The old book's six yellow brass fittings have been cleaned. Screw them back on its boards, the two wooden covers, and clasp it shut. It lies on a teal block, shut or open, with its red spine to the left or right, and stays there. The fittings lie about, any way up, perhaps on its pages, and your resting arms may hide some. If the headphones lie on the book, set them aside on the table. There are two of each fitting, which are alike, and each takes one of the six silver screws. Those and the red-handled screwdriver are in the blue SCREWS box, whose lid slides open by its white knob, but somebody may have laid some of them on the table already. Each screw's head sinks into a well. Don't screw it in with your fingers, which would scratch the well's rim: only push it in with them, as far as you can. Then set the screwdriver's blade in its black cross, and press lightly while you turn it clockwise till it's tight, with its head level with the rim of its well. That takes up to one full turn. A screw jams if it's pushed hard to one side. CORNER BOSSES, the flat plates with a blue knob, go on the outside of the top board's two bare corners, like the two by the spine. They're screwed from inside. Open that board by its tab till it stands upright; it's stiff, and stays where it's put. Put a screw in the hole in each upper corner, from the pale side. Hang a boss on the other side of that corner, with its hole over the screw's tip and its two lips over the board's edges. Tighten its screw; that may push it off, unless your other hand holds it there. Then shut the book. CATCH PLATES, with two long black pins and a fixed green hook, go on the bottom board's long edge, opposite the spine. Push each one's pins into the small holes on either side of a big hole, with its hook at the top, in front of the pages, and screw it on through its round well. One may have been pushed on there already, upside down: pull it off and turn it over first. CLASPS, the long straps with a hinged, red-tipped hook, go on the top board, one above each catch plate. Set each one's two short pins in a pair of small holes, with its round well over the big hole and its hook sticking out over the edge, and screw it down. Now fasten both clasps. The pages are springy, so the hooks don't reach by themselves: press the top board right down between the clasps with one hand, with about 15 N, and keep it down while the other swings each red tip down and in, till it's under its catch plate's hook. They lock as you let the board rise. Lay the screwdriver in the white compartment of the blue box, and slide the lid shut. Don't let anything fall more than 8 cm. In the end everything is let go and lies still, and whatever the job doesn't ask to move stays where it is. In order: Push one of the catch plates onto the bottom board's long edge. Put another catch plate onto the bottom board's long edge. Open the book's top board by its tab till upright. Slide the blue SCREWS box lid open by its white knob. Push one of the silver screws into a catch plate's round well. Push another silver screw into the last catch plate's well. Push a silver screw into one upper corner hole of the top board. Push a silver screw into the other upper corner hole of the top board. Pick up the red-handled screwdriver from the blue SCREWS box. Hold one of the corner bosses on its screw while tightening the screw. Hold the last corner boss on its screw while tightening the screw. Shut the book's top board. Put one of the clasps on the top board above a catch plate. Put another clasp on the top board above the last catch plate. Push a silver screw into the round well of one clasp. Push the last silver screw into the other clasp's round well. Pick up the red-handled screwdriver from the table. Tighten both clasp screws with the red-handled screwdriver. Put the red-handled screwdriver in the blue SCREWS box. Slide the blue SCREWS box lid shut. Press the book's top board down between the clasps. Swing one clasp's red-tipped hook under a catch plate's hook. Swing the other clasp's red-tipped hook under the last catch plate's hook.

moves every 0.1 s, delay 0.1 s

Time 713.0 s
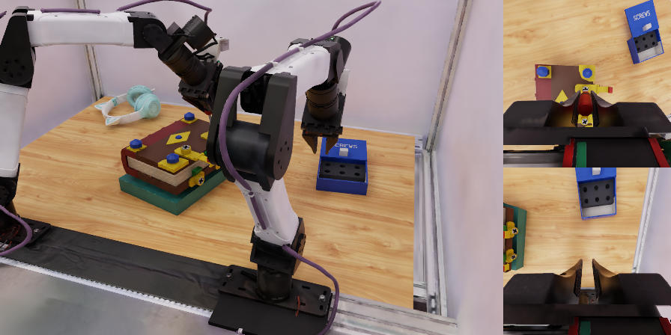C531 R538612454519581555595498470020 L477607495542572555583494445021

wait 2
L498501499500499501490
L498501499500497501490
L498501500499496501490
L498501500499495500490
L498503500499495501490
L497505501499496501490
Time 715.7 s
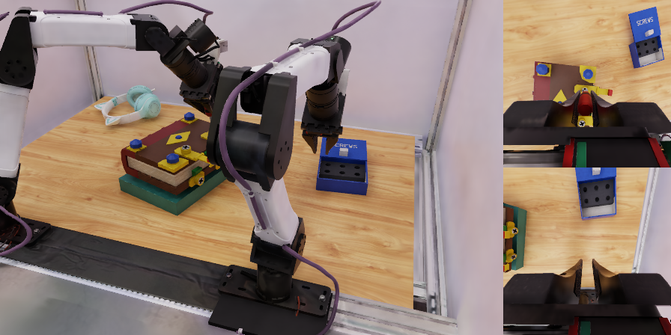C531 R538612454519581555595498470020 L478609495539572558587493451021

L499503499
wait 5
L499500500
hold
hold
L499500501
hold
L498500502
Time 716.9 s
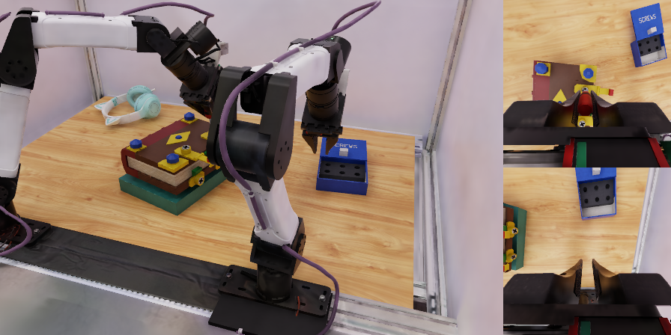C531 R538612454519581555595498470020 L478610495538572557587493451021

L498500502
L498500502
L498500503
L497500503
L497500503
L498499502
L500496502500499499490
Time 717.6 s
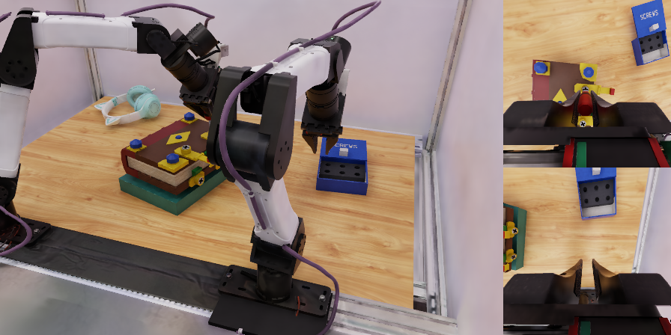C531 R538612454519581555595498470020 L477611495538573557586494450021

L500495502
L500495502
L500495502
L500495502
L500495502
L501495502
L501495501
L502495501
L502495501
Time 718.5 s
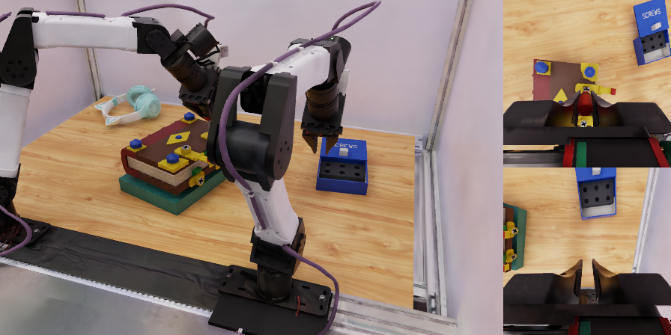C531 R538612454519581555595498470020 L477611495537573557586495450021

L502495501
L501497500
hold
hold
hold
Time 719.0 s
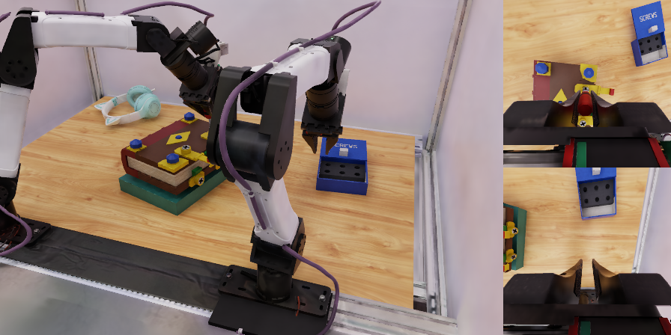C531 R538612454519581555595498470020 L477610495538573557587493450021

L500500500
L500501500
hold
L500502500
L500502500
L501503500
L501504500
L501505500
L501506500
L501508500
L501508500
L501507500
L501508500
L501508500
L501507500
L501504500
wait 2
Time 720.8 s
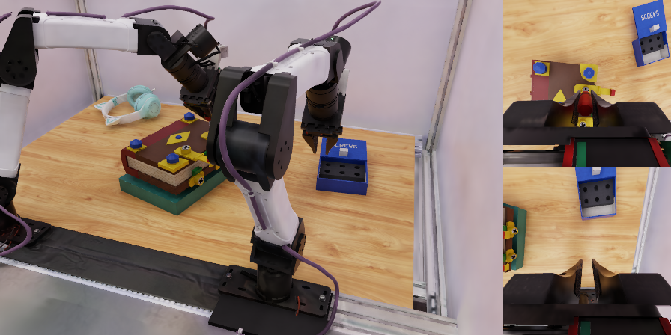C531 R538612454519581555595498470020 L477612495538573557587493450021

hold
hold
L500500500501504500490
L501500500501509500490
L502500500502513500490
L502496500502516500490
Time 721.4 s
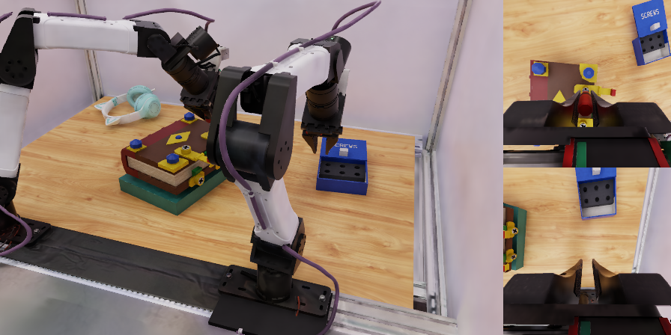C531 R538612454519581555595498470020 L478613495540572556585494447021

L503497499502521500490
L504497499503525501490
L504497499504528501490
L504497499504530501490
L504497499505532501490
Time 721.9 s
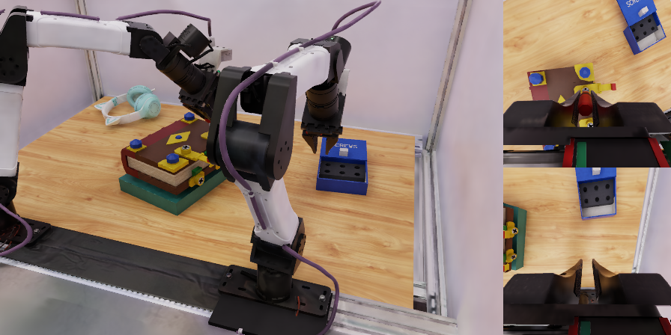C531 R538612454519581555595498470020 L478613495553571546569495428021

L504497498505532502490
L504497498505532502490
L504497498506532502490
L504497499505533502490
L505497499505533502490
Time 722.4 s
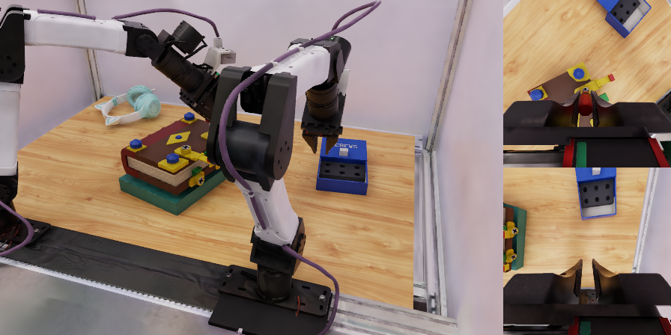C531 R538612454519581555595498470020 L479613493564572528542499409021

L505497499506533501490
L500500500500500500490
L500500500500500500490
hold
L499500502
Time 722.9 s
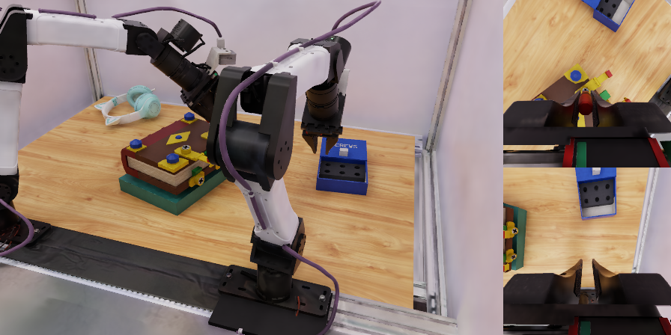C531 R538612454519581555595498470020 L479613493567571520531497405021

hold
L499501499501496500490
L499502496501492500490
L498488497501492499490
L498474496502495500490
L490465487500490501490
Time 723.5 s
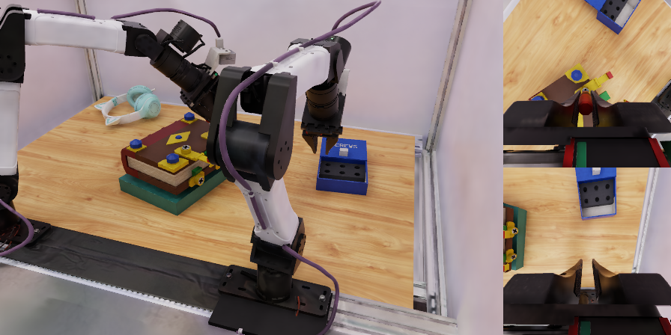C531 R538612454519581555595498470020 L479612494566571525537498407021

L484457477500483502490
L478460468499478503490
L474462464498474503490
L471469468498471503490
L470478473499470504490
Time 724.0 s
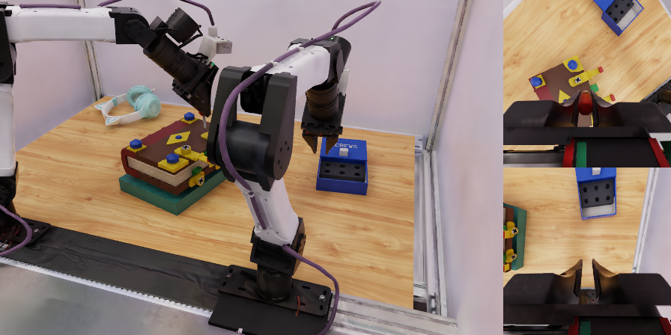C531 R538612454519581555595498470020 L475603484558573536554499416021

L474486483499476503490
L476492486500479503490
L477493488500480503490
L479493487500482502490
L481493486500485502490
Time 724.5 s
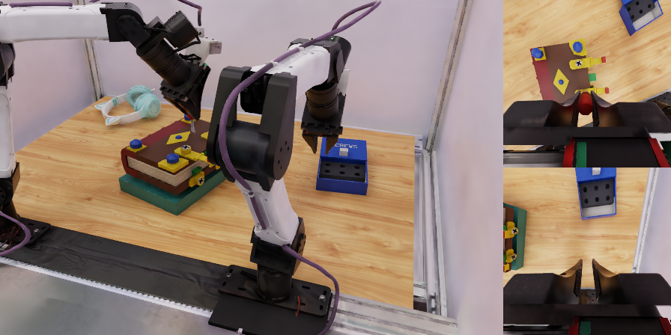C531 R538612454519581555595498470020 L469603476542577549575501434021

L486494492501490501490
L488496498501493501490
L491498500501496501490
L491501500
L491504500500499503490
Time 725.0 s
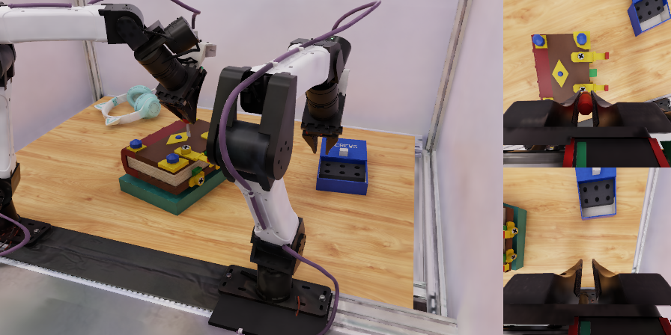C531 R538612454519581555595498470020 L467604475538577551580501440021

L492504500
L494500501
L495499501
L496497500
L496495500
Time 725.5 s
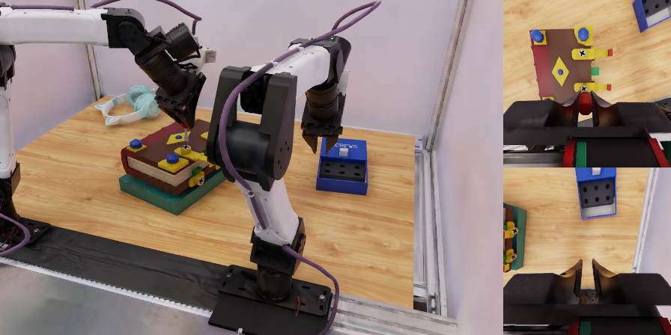C531 R538612454519581555595498470020 L466607474536578551580502440021

L496495500
L495495501
L496496501
L496496501
L496497500
L496498500
L497500500
L497501500
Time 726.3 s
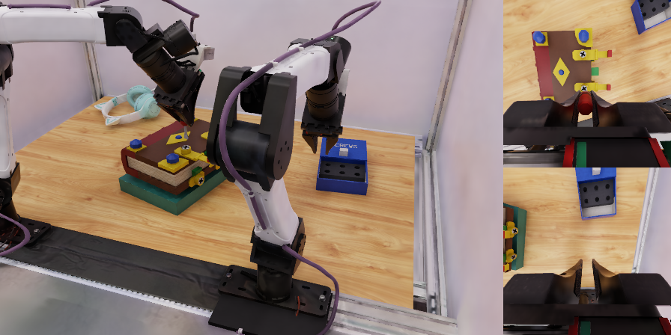C531 R538612454519581555595498470020 L466605475537577552580502440021

L498502500
hold
hold
hold
hold
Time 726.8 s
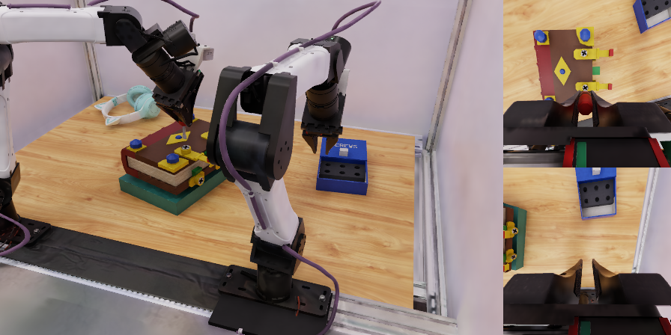C531 R538612454519581555595498470020 L465605475536578552580503440021

L500500501500496500490
L500499502500492499490
L501498503500488498490
L503497503500486498490
L505498502500482498490
L505502501500478499490
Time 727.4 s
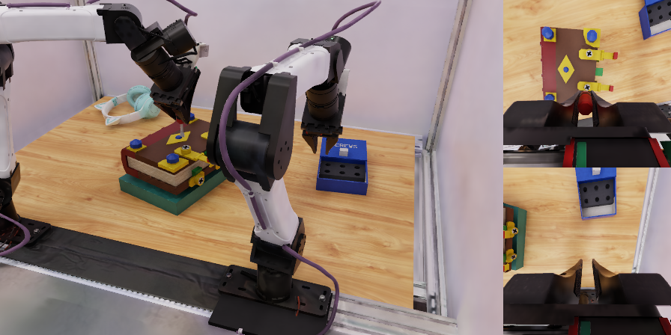C531 R538612454519581555595498470020 L464603476531577556587501451021

L502506499500475500490
L500506499500472501490
L497505499501471501490
L495504500501470501490
L492510499501478502490
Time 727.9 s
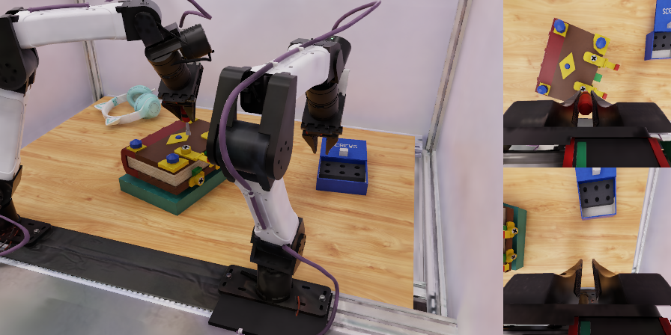C531 R538612454519581555595498470020 L466603476516577562597498477021

L491513499501486502490
L492513498501493503490
L495514498500497503490
L497512499500499503490
L497512499500500503490
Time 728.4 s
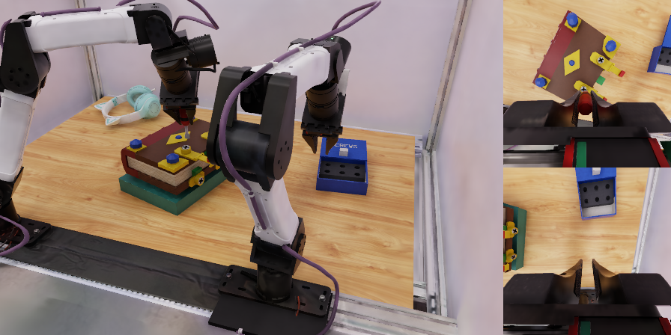C531 R538612454519581555595498470020 L464606477506577563600499492021

L499509499
L501506500
L502503500
L502502500
L501502500
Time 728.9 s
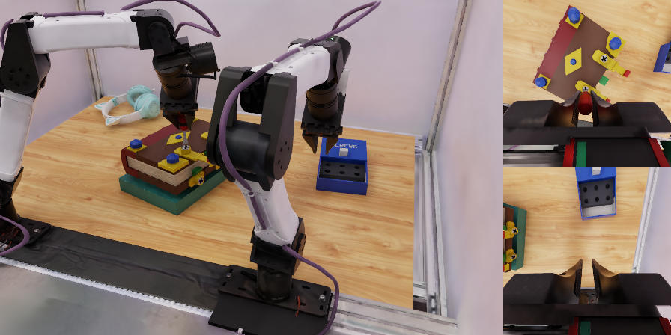C531 R538612454519581555595498470020 L464609477504577563600501492021

L500503499
L500502499
L500502499
hold
hold
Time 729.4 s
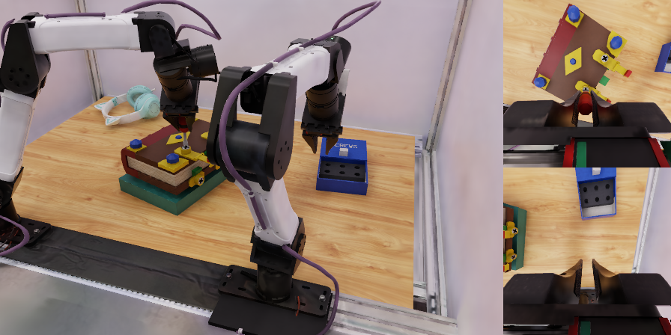C531 R538612454519581555595498470020 L464610477504577563600501492021

L501499500
L501499500
L500500500
hold
hold
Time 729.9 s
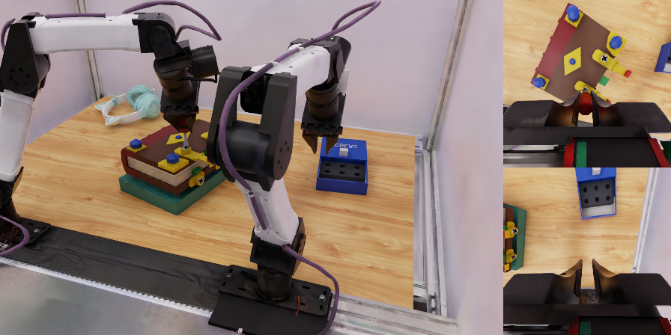C531 R538612454519581555595498470020 L464610477504577563600501492021

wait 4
L500500500
hold
hold
L500501500
L500501500
L499502500
hold
hold
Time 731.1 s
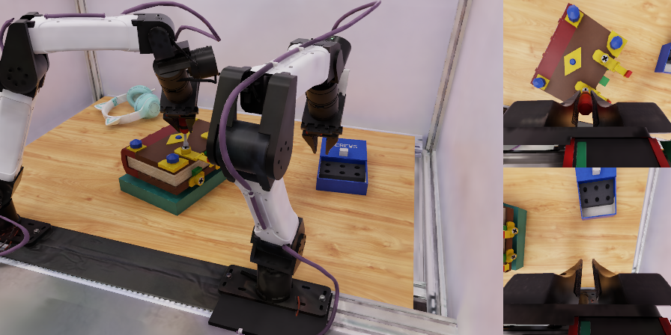C531 R538612454519581555595498470020 L463611477504577564600501492021

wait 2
L500501500
L500502501
L500502502501500500490
L500504501
L500505500499500500490
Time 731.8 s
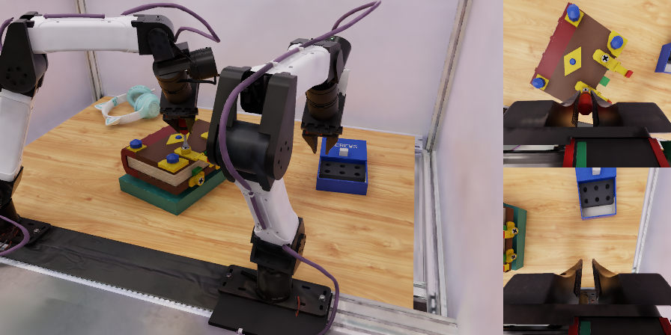C531 R538612454519581555595498470020 L463611477504577564600500493021

L500504500
L501502500
hold
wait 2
L500502502499508500490
L500504505499516500490
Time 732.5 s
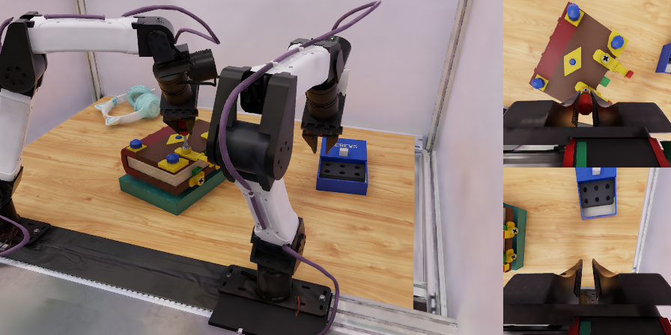C531 R538612454519581555595498470020 L463612477505577564600501492021

L502504506499523500490
L505504503499527501490
L507505505499529502490
L507507505499530503490
L507507504499530503490
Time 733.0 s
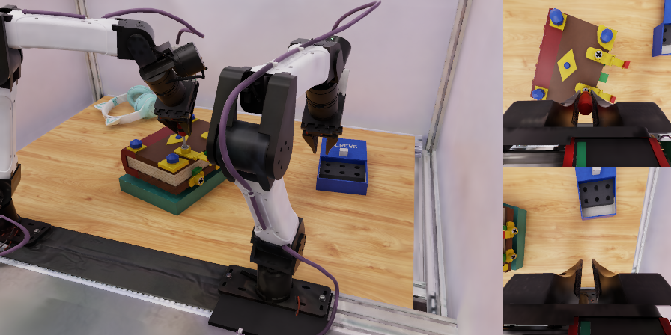C531 R538612454519581555595498470020 L464612477525576560593498464021

L507507504500530503490
L506507503500531504490
L506507503500531504490
L506507503500531504490
L506508503501531503490
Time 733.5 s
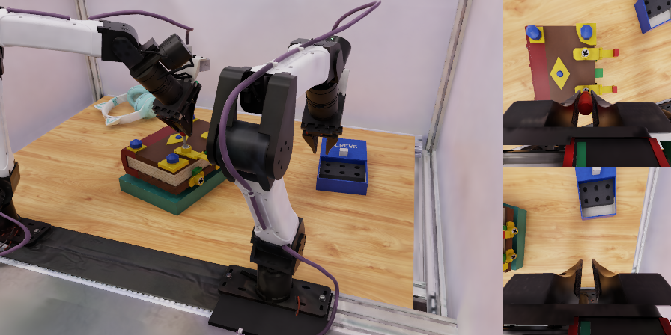C531 R538612454519581555595498470020 L465612476543576548576498435021

L505509503501531503490
L505509502501531503490
L505509502501531503490
L504509502501532503490
L504509502501532503490
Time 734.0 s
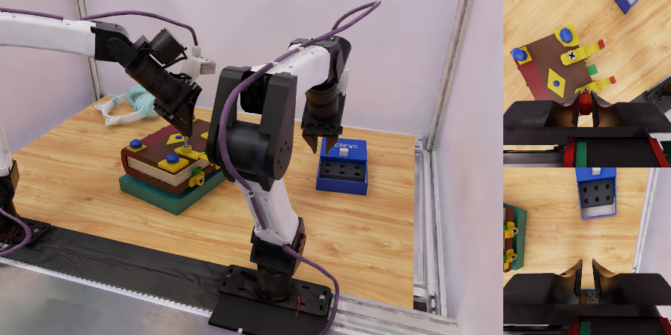C531 R538612454519581555595498470020 L466612475555577533553499415021

L504509502501532502490
L504509502501532502490
L505508503501531502490
L504508503501531502490
L505510503501531502490
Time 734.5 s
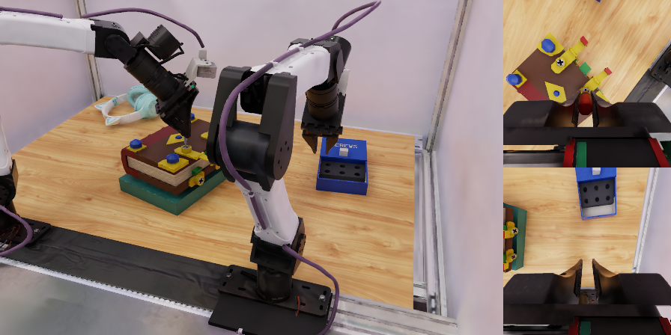C531 R538612454519581555595498470020 L466612474563577511518499402021

L506511503500532503490
L507512503500532503490
L506512503500532502490
L505512503501531501490
L505512504501531501490
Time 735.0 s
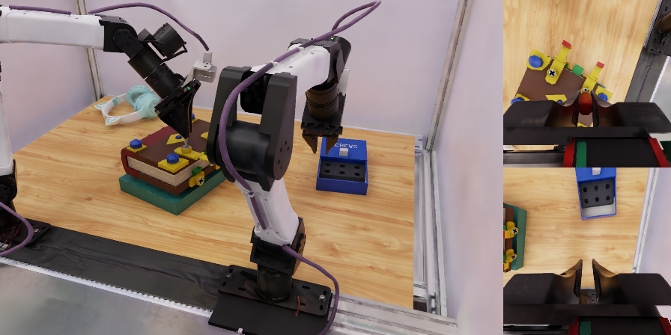C531 R538612454519581555595498470020 L466613473562578489484499401021

L504513504501531501490
L504513504500531501490
L504513504500532500490
L504513505500531500490
L503513505500531499490
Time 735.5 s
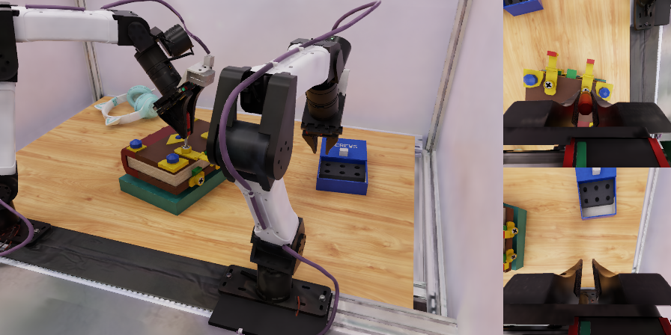C531 R538612454519581555595498470020 L466613472555578471455498411021

L503513505500531499490
L503514505500532499490
L502514505500531499490
L501515505500531498490
L502515506500523497490
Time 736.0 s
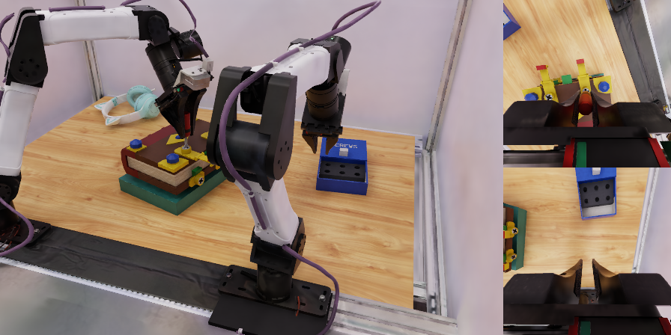C531 R538612454519581555595498470020 L465613470539579453426497433021

L503515507499515497490
L504515508499509498490
L505515509499505499490
L500500500500500500490
L500500500500500500490
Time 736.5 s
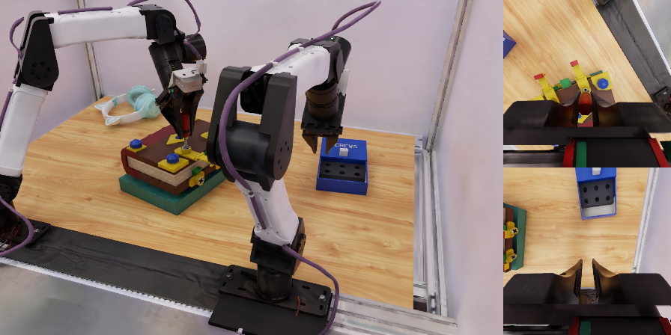C531 R538612454519581555595498470020 L464613470535579449418500443021

hold
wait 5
L501502498501496501490
L501503496501492501490
L502492496501493501490
L502482498501494501490
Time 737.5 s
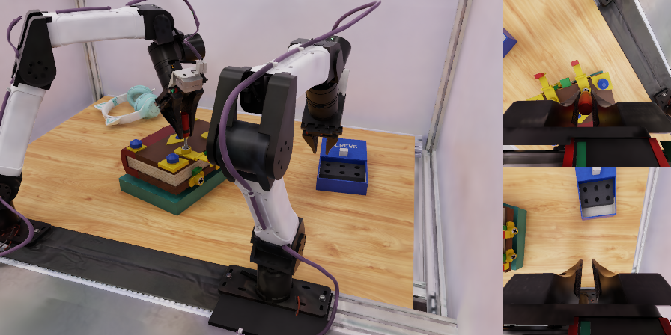C531 R538612454519581555595498470020 L465613470537579451420501440021

L500480503499489501490
L497481507497483499490
L495490503494484500490
L497490498494481498490
L502487494496479496490
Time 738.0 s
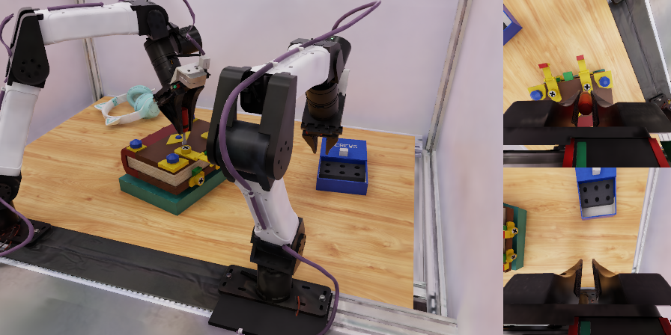C531 R538612454519581555595498470020 L464611473541581458428500430021

L504488492496476496490
L506486494497473495490
L510486495497472494490
L511489494497472495490
L511489495496472495490
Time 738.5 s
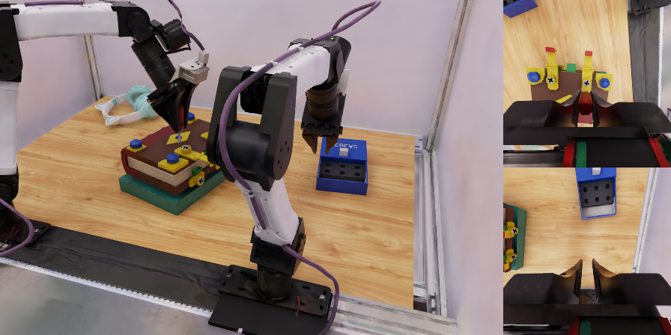C531 R538612454519581555595498470020 L462610473553581475455501411021

L511489496497472494490
L510489497497472494490
L509489496497472494490
L510487497497472493490
L509489497498472493490
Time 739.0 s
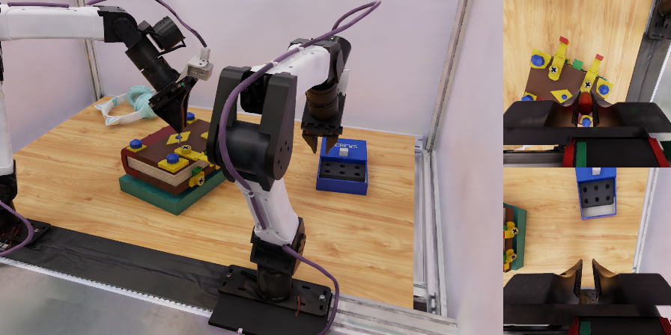C531 R538612454519581555595498470020 L463610474559581494487502401021

L508489498498472494490
L508489498498472494490
L508489499498472493490
L507490499498472493490
L506489499498471493490
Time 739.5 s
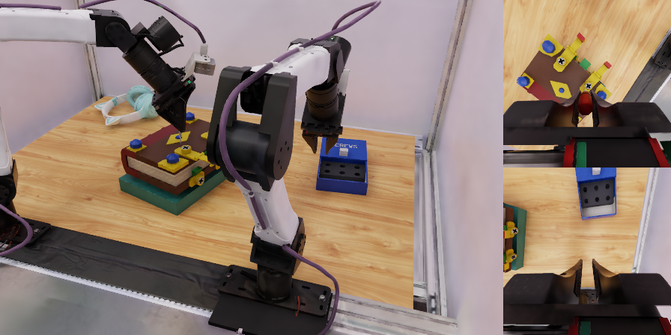C531 R538612454519581555595498470020 L464609474559580512516503401021

L506487499499471493490
L506488500499471494490
L506488500499471494490
L505488501499472494490
L505488502498472495490
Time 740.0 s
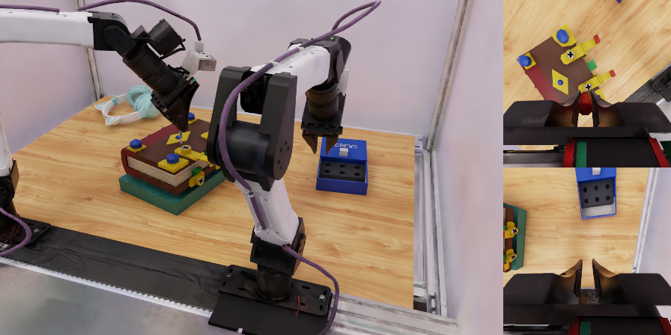C531 R538612454519581555595498470020 L464608475552579533550503414021

L505490501498480495490
L505495500498487497490
L504498497498493498490
L505499496498497499490
L506498495
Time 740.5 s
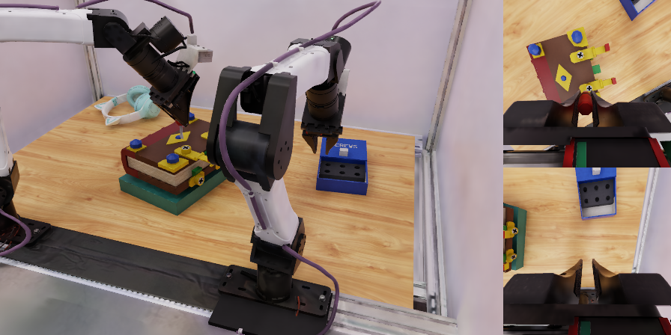C531 R538612454519581555595498470020 L464606477548577542565502424021

L507498494
L506498495
L504498496
L502498498
hold
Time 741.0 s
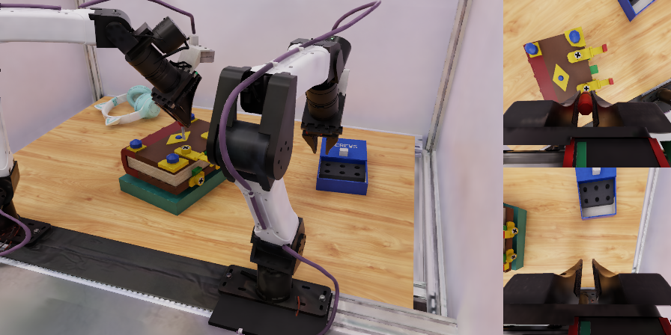C531 R538612454519581555595498470020 L465606475548578541565500424021

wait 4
L500504499500501499490
L499507498500502499490
L499507498
L500509498
L501508499500501499490
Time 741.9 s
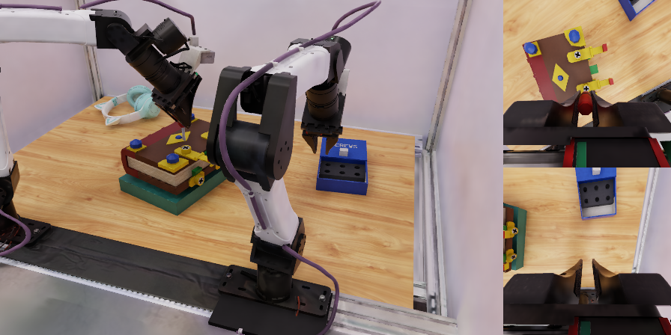C531 R538612454519581555595498470020 L465607475548578541565500424021

L502506499
L501506499
L501507499
L500508500
L500508500
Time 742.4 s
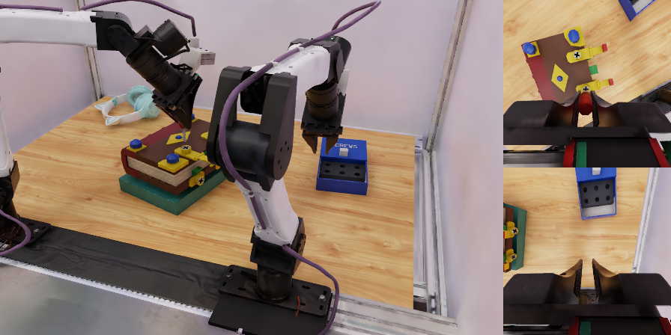C531 R538612454519581555595498470020 L465608475548578541565500424021

L500507500
L500506500
L500507500
L500507500
L499506500
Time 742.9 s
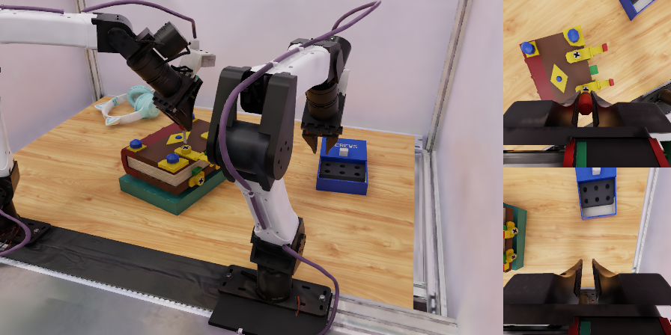C531 R538612454519581555595498470020 L466609475548578541565500424021

hold
L501497500
L500496500
L500496500
L499496500
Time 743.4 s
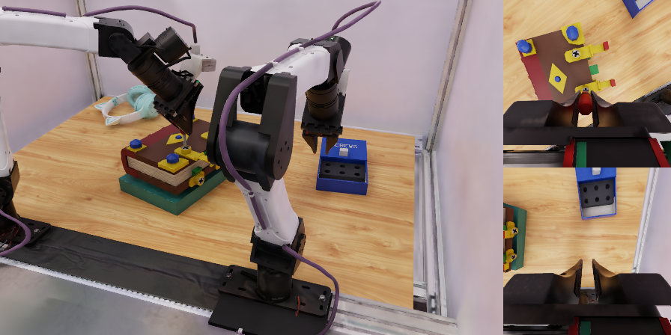C531 R538612454519581555595498470020 L466611475548578541565500424021

L499496500
L498496500
L499497500
L499498501
hold
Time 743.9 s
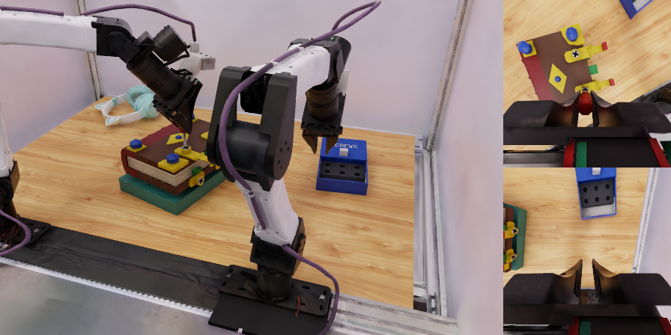C531 R538612454519581555595498470020 L466610475549577540564499423021

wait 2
L500502500
L500502500
L501503500
L501503500
L501504500
L501504501
L501504501500499500490
L502503501
L502504500
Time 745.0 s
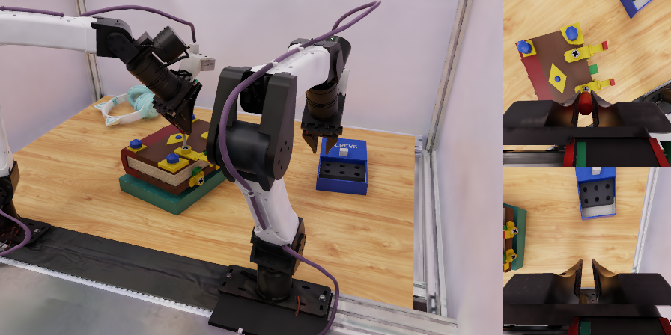C531 R538612454519581555595498470020 L466611475549577540564500423021

L502506501
L501506501
L501505501
L502503501
L501503501
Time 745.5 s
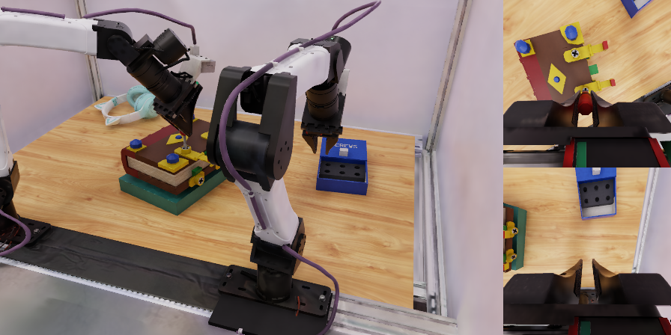C531 R538612454519581555595498470020 L466612475549577540564500423021

L501502501
L501503501
L501502501
L501502501
L500502501
L500502501
L500502501
L500502501
L500502501
L500502501
L500502501
L500502500
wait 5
L500499500501504500490
L501500501501508500490
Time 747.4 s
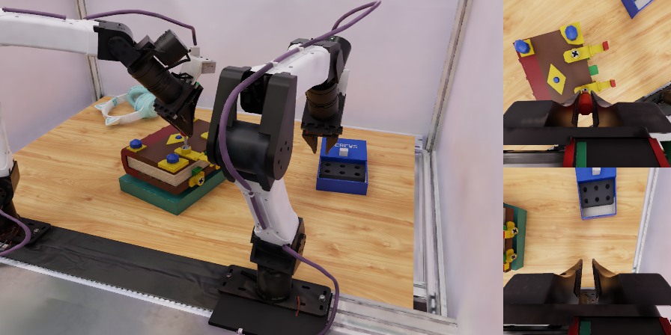C531 R538612454519581555595498470020 L466612475549577541565499424021

L502500502501512499490
L503498500500516499490
L503497498500522498490
L503497497500527498490
L503497496501531498490
